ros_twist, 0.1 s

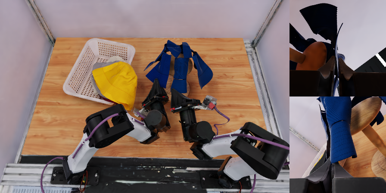R 289 -96 218, 95 15 26, 29 -66 -69, 2. L 345 -21 192, 96 29 6, -25 69 68, 6. Camera -161 -6 962, 50 3 -87, 3 -100 -2

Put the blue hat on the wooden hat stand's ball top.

right_twist: {linear: {x: 0.008, y: 0.006, z: -0.073}, angular: {x: -0.15, y: 0.13, z: 0.18}}
right_gripper: {position: 0.000}
left_twist: {linear: {x: 0.011, y: 0.005, z: -0.053}, angular: {x: 0.00, y: 0.09, z: 0.20}}
left_gripper: {position: 0.000}
